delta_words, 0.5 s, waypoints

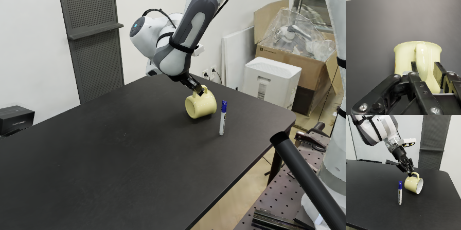R 89 510 949, 56 76 33, 51 -1 -86, 30. Camera 624, 0 54 84, 100 0 0

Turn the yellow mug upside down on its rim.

R down 3 away 3 tipaway 4 cw 1 tipright 7 close 1
